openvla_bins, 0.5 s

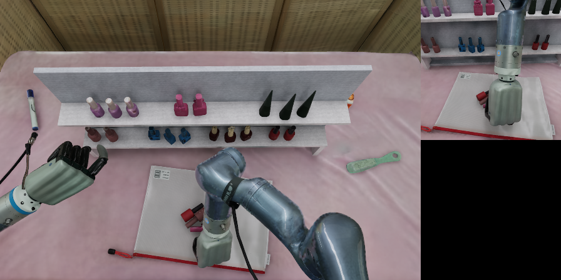R 9 231 795, 26 -19 95, 8 98 18, 39, tips -30 93 117, -47 129 135, -43 80 86, -55 81 70, -70 83 57. L -242 16 643, 37 -51 78, 86 -14 -49, 25, tips 5 94 116, 22 120 139, 25 80 89, 38 82 73, 54 83 61. Camera 857, 0 -36 -93

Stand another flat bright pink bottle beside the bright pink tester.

128 129 130 128 129 128 0 129 129 127 128 123 127 128 128 128 128 128 128 128 128 128 128 128 128 128 128 128 82 128 128 128 128 128 128 128 128 128 128 128 128 128 128 128
